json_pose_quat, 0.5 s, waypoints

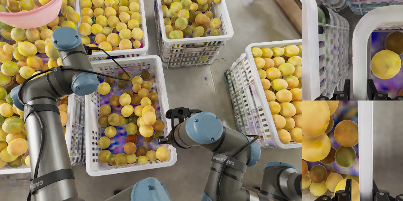R 298 107 259, -2 16 -99, 9 -98 -16, 27. L 554 468 251, -3 14 -99, 9 -99 -14, 28. Camera 256 190 958, 29 -1 -96, -2 -100 1
{"right": {"position": [0.298, 0.107, 0.259], "rotation": [0.080, -0.996, -0.048, 0.007], "gripper": 0.027}, "left": {"position": [0.554, 0.468, 0.251], "rotation": [0.069, -0.996, -0.047, 0.012], "gripper": 0.028}}

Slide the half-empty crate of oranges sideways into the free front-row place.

{"right": {"position": [0.297, 0.108, 0.258], "rotation": [0.079, -0.996, -0.048, 0.007]}, "left": {"position": [0.554, 0.460, 0.248], "rotation": [0.071, -0.996, -0.048, 0.011], "gripper": 0.027}}
